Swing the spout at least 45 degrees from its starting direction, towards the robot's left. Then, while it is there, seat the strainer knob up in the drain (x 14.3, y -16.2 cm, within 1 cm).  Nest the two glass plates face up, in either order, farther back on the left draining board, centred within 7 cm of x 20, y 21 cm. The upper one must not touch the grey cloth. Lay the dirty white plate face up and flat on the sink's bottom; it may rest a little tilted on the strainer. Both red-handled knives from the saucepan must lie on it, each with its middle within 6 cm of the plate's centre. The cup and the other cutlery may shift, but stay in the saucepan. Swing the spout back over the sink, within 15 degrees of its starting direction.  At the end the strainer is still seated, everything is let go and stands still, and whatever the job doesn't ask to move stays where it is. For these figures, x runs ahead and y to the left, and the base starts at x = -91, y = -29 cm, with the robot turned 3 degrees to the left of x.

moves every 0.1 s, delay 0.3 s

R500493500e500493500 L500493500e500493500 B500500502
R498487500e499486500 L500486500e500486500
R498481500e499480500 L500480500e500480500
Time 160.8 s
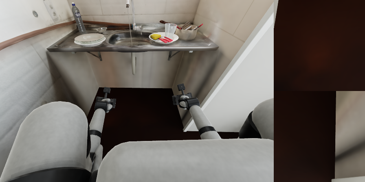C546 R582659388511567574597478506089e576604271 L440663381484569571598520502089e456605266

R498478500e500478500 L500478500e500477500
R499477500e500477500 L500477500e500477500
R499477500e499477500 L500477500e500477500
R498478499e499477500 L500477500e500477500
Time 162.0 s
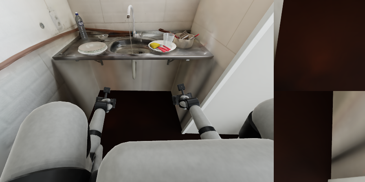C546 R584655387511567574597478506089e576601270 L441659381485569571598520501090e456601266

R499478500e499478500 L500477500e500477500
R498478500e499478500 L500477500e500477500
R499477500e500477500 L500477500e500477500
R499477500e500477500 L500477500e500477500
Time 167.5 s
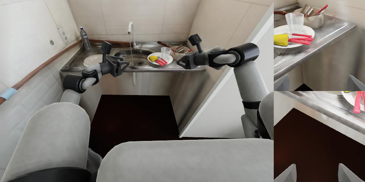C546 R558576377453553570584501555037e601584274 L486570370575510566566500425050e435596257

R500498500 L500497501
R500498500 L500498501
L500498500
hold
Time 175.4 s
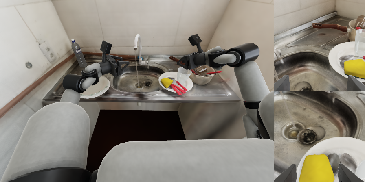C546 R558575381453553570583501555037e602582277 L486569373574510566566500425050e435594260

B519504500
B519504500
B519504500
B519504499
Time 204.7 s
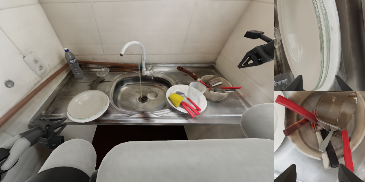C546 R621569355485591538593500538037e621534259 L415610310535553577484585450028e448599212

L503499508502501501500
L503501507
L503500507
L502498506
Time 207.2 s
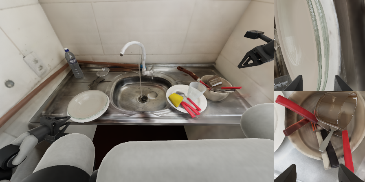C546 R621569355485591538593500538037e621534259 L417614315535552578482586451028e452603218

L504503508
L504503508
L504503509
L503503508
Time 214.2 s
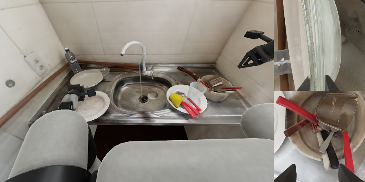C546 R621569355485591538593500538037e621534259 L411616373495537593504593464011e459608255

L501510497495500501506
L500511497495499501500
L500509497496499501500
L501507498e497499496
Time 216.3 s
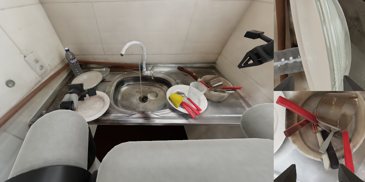C546 R621569355485591538593500538037e621534259 L411615374495537593503593463042e459608254

L504487466499504500500
L505496463498507500500
L502501462498508500500
L504503462498510500494e487495468
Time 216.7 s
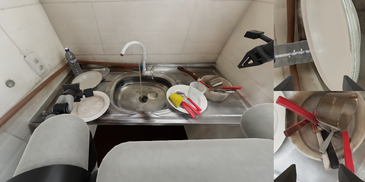C546 R621569355485591538593500538037e621534259 L411607365495535593503594465042e460609247

L505506462498512501494
L504509461497513501500
L502507474498508500500
L500509473498507500493
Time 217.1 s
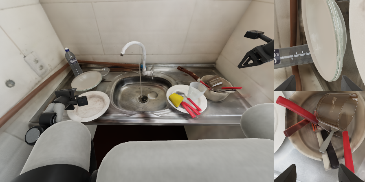C546 R621569355485591538593500538037e621534259 L413605350507535593499594465038e458609237

L504508466499511500493
L500509459498512501500
L501507473498508500500
L500506474499507500500
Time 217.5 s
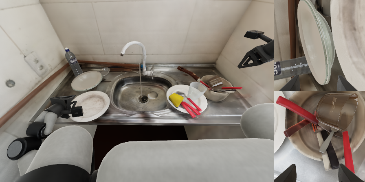C546 R621569355485591538593500537037e621534259 L415606339520536591493593465031e453606228

L501508467500509499500
L498511462500509499500
L499509475499506499500
L496509484500503498500
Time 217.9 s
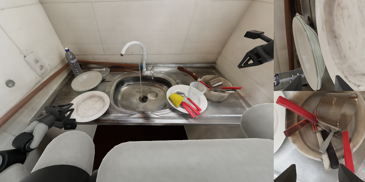C546 R621569355485591538593500537037e621534259 L416608327531537588488593465029e449603221

L495511486
L493514485501500498500
L495511487
L494510489501499498500
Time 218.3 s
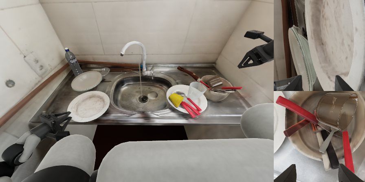C546 R621569355485591538593500538037e621534259 L416611318539536585487593467029e447600216

L495507492
L495508492
L497505494501500499500
L496505494
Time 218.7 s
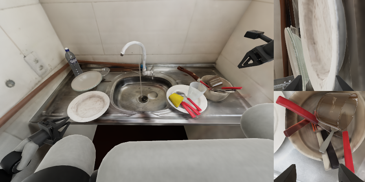C546 R621569355485591538593500538037e621534259 L415615314540534585488594468029e447601216

L496505494501500498500
L497503495e497496496
L499501497e497496495
L499502498
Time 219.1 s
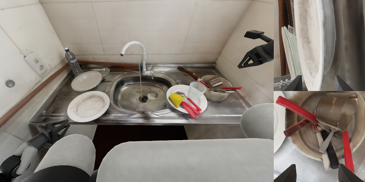C546 R621569355485591538593500538037e621534259 L414618312540533585490594468029e448601217

L500503498
L499502499
L499502499
hold
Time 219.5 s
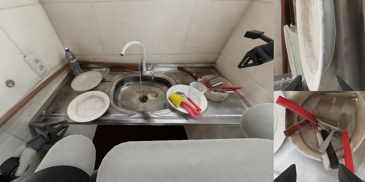C546 R621569355485591538593500538037e621534259 L413617311540532586491595469029e447601216

hold
hold
hold
L506503508499500501500
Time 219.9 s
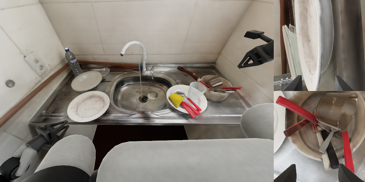C546 R621569355485591538593500538037e621534259 L413618311540532586490595469029e447601216

L512506518498500501500
L513505520
L508501518
L505502515e500500504
L506502515e499500503
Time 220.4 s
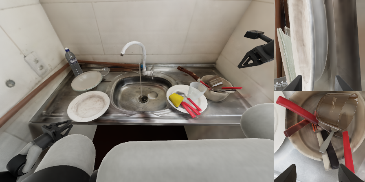C546 R621569355485591538593500538037e621534259 L416621314541534585490594467029e448602217

L504499508500500501472
L501497504500500501472
L500495502501500501486
hold
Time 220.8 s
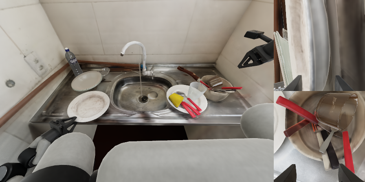C546 R621569355485591538593500538037e621534259 L418623319540535585490594466022e449603219

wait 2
L500495499
L500491497
L500486497
L500481495501501500496
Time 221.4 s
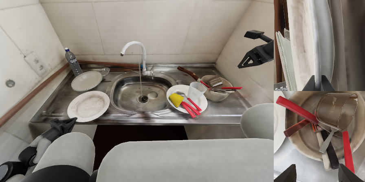C546 R621569355485591538593500538037e621534259 L418622320540534585490594467005e449602219

L500470497502503501496
L501461498503505500496
L501455500504506500496
L502457499504506501496
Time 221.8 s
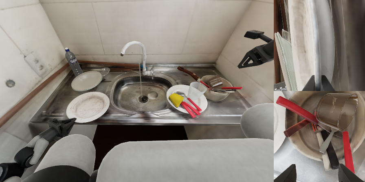C546 R621569355485591538593500538037e621534259 L418620318540537584488593464005e447601217

L502472500503504500496e491492499
L502485501503502499496e499499502
L502490502503500499496
L502488502504500498496
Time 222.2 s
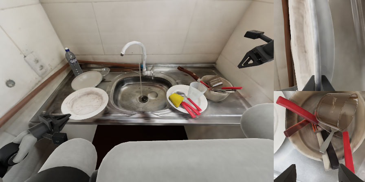C546 R621569355485591538593500538037e621534259 L418607317545537581483593467005e441596213

L501489503504500498496
L501488503503501499496
L501489502503501499496
L500492501
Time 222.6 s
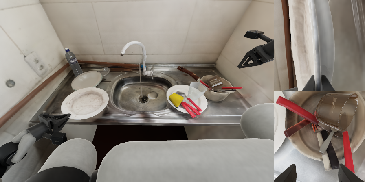C546 R621569355485591538593500538037e621534259 L418607317545538581483593466005e441596213

L500495501
L500496501
L500497500
L500498500
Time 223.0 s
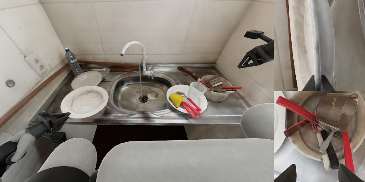C546 R621569355485591538593500538037e621534259 L419606317546536582484593468005e440596213

hold
hold
hold
R502504501500499498500 L513498508500501500496
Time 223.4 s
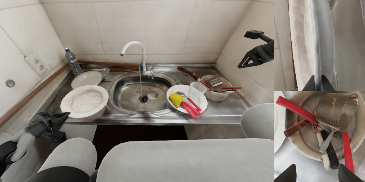C546 R621569355485591538593500538037e621534259 L419605317546535582484594469005e440596214

R504509501499498497500 L526498516500503500496
R505512502498498496500 L534499521499504500496
R503510500498499498500 L519501513
R503508501499499498500 L517501513498501502496e508508510
R504509502499498497500 L523502517498502502496e510510513
R506512502498498496500 L533500521499504501496
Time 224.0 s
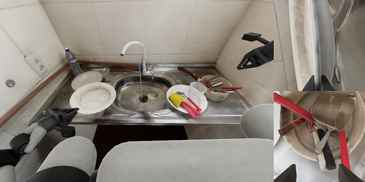C546 R622572356487592536592498539037e621534259 L428604323551534579483594471005e441598215

R505510501498499497500 L519498514
R505508501499499497496 L518500514499502501496
R505509502499499497500 L524502517498502501496
R507513502498499496500 L534501521498504501496
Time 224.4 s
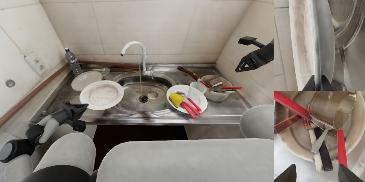C546 R624575357489593534591495542037e621533259 L438604329554535577480594471005e444600220

R504509500 L519498513
R504507501499499498493 L517499514499502502496
R505510502499498497493 L524501518498502502496
R506514501498498497500 L534500522498504501496
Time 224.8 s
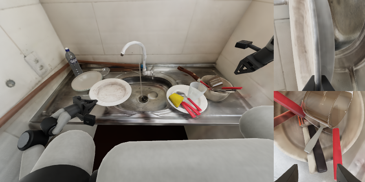C546 R625579357493594533590492543034e621531260 L447604335557536574479593471005e444602223

R504510500 L520497514
R504509501498499498500 L517500515499503502496
R505510502498499496500 L523503519498504504496e502502522
R506514501498499496500 L530504524497506504496e501502528
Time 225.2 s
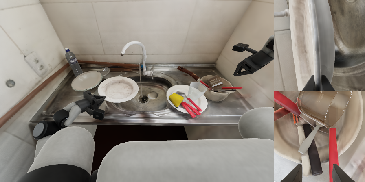C546 R627583358495595531588490546027e620529261 L457604342561537570477593471005e444603229

R504510499 L515500516498503502496
R505509500499499498500 L514501517498503502496
R505510502498498497500 L521507521497505504496
R507513501498498496500 L529508525496508505496
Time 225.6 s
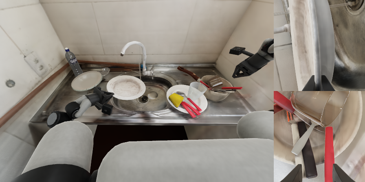C546 R628587359499596529587487548027e619527263 L467605349565540564472592471005e443604238

R504509500498499498500 L515502517498504504496
R504508501499499497500 L514501517498504504496
R505510502499499497500 L521507521497506505496
R504512502498498497500 L528508525496508505496
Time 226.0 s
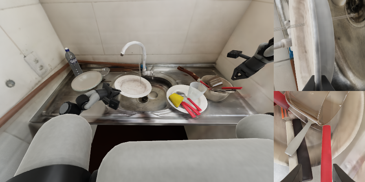C546 R630591359501596527585485550027e619526265 L475608356569544558467590471005e442603246

R504508501 L516501517498504504496
R504509502499499497500 L517501516499504504496
R506511503499498496500 L524510517498505505496
R505512502498498497500 L525511515497506505496
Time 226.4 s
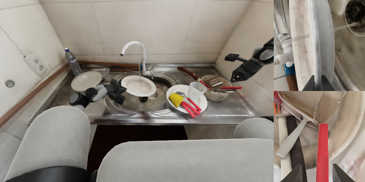C546 R631595360504597525584483552027e618525267 L483611363571549550461587470005e441600257

R503507500 L521513511498503505496e507494518
L520518510498502506496
R500497502 L521525507497500506496
R500497502 L521523504497500504496
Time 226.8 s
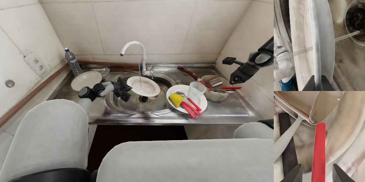C546 R633599360507597523582481554027e617525269 L491615369571556543453583471005e443598265

R500498502 L515514503498499503496
L510510503
L506509504
L505510502
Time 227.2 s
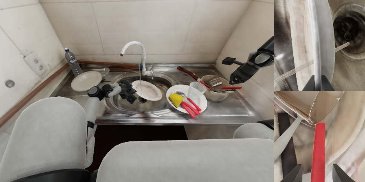C546 R633599361508597523582481554027e616525269 L498626370568562539447578467005e446598269

L504508501
L504504500500500500514
L503504499500501501510
L502504498499501501522
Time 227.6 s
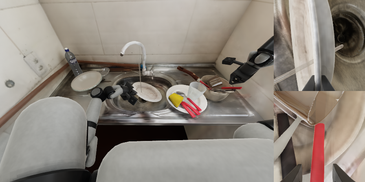C546 R633599361508597523582481554027e616525269 L497629371566563541447578466005e448599269

L500506497499500502514
L498509496499500502523
L498511495499500502515
L498512495498500502522
